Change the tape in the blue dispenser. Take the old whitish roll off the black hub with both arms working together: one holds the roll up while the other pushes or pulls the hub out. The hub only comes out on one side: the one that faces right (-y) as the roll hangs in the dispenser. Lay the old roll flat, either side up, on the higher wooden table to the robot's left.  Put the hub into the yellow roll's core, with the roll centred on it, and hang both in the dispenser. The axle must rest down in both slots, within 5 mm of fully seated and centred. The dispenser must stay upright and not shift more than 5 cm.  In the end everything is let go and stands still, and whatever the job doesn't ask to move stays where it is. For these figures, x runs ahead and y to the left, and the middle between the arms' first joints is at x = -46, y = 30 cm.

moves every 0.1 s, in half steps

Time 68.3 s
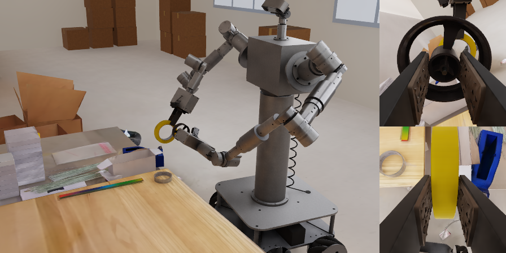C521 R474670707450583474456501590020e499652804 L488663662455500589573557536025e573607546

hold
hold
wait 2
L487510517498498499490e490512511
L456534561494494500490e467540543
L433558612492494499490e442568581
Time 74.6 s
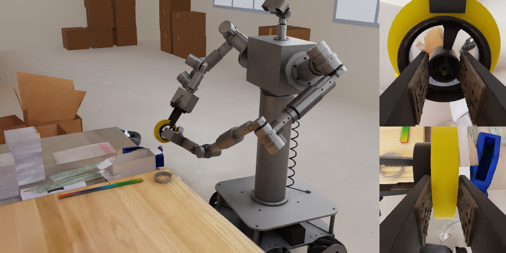C521 R474669707449582474456500590020e499652804 L470678700452506588574557536025e557624574

L497500509505504504490
L497500509
L497500508504502501490
L497500508
L498500506502504501490
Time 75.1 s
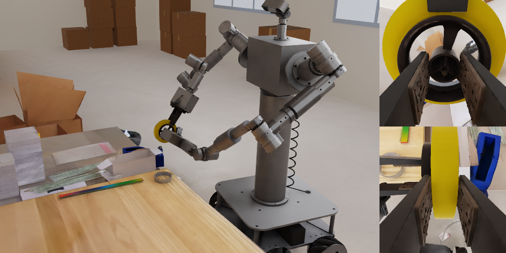C521 R474669707449582474456500590020e499652804 L469678702454502589573557537025e555624578

L499498504
L499498504
L498498506
L500500506
L500500506
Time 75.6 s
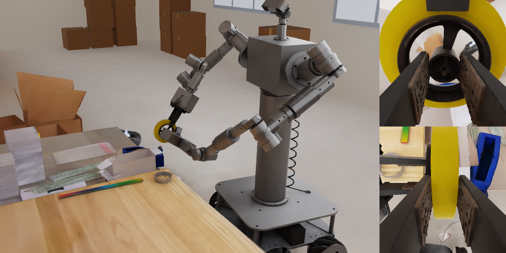C521 R474669707449582474456500590020e499652804 L469678703455502589574557536025e554624579

L498500506
L498498506
L498498506
L499500504
L499500504
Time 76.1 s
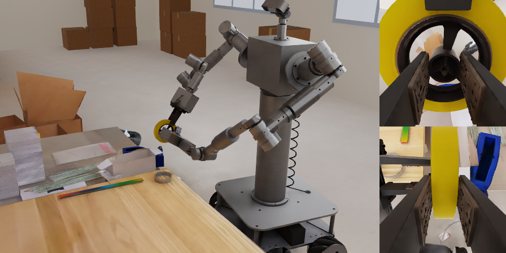C521 R474669707449582474456500590020e499652804 L468678704455502589574557536025e553624580

L498498506
L499498504
hold
hold
hold
R502500501500500500515
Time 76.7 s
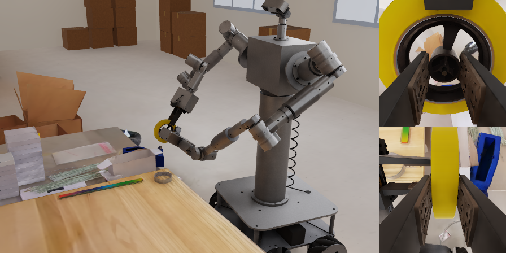C521 R474669707449582474456500590024e499652804 L468677704455502589574557536025e553624581

R502500501500500500515
R500500500500500500506
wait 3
R498502499
R496504499
R494504498
